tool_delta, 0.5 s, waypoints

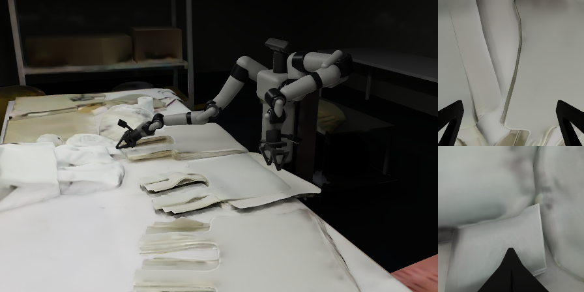R -512 776 2110, -84 53 -15, -18 0 98, 0. L 205 634 1530, 4 99 -16, 28 -17 -94, 89. Camera 820, 0 34 94, 100 0 0

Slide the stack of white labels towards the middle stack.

R498504503499500500500 L500500500500500500501
